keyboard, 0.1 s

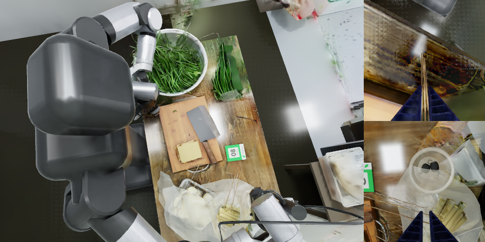R 281 840 -125, 21 98 3, 13 0 -99, 11. L -154 1045 315, -1 100 -1, -65 0 76, 11. Camera 1057, 0 97 23, 100 0 0

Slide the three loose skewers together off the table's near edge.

R> x1 L> x11
